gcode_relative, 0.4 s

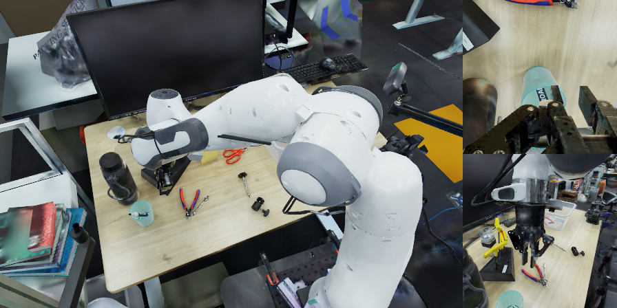R 443 399 173, -14 23 -96, -99 -13 12, 24. Camera -101 342 1004, 58 -19 -79, -31 -95 0

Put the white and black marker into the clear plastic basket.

G91 G1 X-7.1 Y44.0 Z-18.4 A4.8 B-4.2 C19.7 S23.9
